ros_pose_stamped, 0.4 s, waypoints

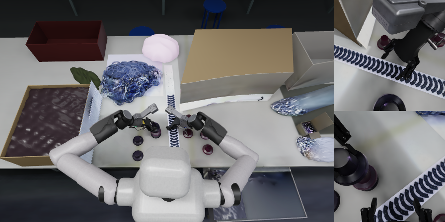R 465 -17 113, 34 50 -80, 83 -55 1, 70. L 426 93 159, 26 -55 -80, -90 -44 1, 37. Camera -87 19 1252, 49 -1 -87, 2 -100 2
right_pose: {position: {x: 0.4645, y: -0.0174, z: 0.1125}, orientation: {x: -0.834, y: -0.450, z: -0.282, w: 0.148}}
right_gripper: {position: 0.0696}
left_pose: {position: {x: 0.4257, y: 0.0931, z: 0.1589}, orientation: {x: 0.804, y: -0.501, z: 0.269, w: 0.172}}
left_gripper: {position: 0.0375}

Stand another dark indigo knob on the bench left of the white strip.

right_pose: {position: {x: 0.4401, y: 0.0189, z: 0.1169}, orientation: {x: -0.826, y: -0.467, z: -0.276, w: 0.155}}
right_gripper: {position: 0.0701}
left_pose: {position: {x: 0.4678, y: 0.1780, z: 0.1513}, orientation: {x: 0.825, y: -0.466, z: 0.279, w: 0.158}}
left_gripper: {position: 0.0223}
